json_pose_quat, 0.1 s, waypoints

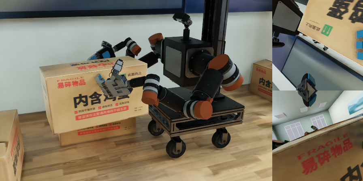R 517 -185 710, -14 98 13, -55 -19 81, 142, tips -101 -34 150, -171 -209 120, -143 -230 115, -112 -247 115. L 555 224 711, -55 -75 37, 30 -58 -76, 141, tips -105 36 147, -155 201 129, -123 216 130, -94 233 127. Camera 938 1619 1111, -32 -88 -34, -94 34 0
{"right": {"position": [0.517, -0.185, 0.710], "rotation": [0.175, -0.239, 0.614, 0.732], "gripper": 0.142, "thumb": [-0.101, -0.034, 0.150], "index": [-0.171, -0.209, 0.120], "middle": [-0.143, -0.230, 0.115], "ring": [-0.112, -0.247, 0.115]}, "left": {"position": [0.555, 0.224, 0.711], "rotation": [0.003, -0.330, -0.456, 0.826], "gripper": 0.141, "thumb": [-0.105, 0.036, 0.147], "index": [-0.155, 0.201, 0.129], "middle": [-0.123, 0.216, 0.130], "ring": [-0.094, 0.233, 0.127]}}

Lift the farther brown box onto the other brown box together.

{"right": {"position": [0.518, -0.202, 0.734], "rotation": [0.167, -0.243, 0.614, 0.732], "thumb": [-0.103, -0.035, 0.149], "index": [-0.170, -0.209, 0.120], "middle": [-0.142, -0.229, 0.116], "ring": [-0.112, -0.246, 0.116]}, "left": {"position": [0.560, 0.204, 0.736], "rotation": [-0.002, -0.322, -0.455, 0.831], "gripper": 0.144, "middle": [-0.124, 0.217, 0.129]}}
